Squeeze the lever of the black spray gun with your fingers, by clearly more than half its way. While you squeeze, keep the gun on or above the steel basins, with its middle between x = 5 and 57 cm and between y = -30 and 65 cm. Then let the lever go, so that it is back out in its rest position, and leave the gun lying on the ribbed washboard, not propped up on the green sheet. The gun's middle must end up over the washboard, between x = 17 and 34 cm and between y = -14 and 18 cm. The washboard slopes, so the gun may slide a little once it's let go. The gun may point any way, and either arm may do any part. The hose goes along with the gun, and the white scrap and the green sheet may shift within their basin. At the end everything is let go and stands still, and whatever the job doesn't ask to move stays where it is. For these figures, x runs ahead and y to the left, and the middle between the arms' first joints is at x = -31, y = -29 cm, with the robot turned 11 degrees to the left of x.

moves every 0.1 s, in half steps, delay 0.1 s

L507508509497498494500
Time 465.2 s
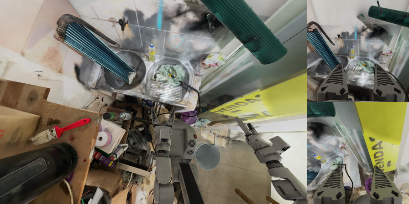C582 R645672246504562578587536467119e608633111 L516662266504537593600501495118e503626102

L516516518495496487500
L529526533490492477500
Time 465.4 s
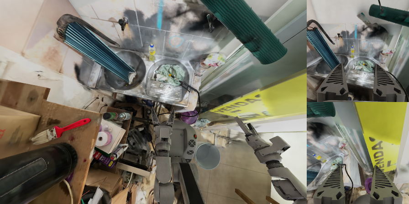C582 R645672246504562578587536467119e608633111 L517663267505539592600497496118e505628104

L536538544487490471500
L547542557485488462500
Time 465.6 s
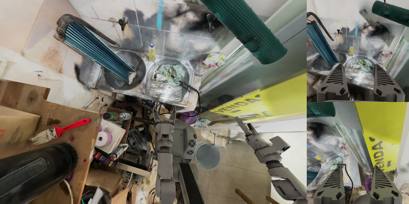C582 R645672246504562578587536467119e608633111 L521668271506543590599487500118e509634110

L552546563482486458500
L556548568482486456500e570558605
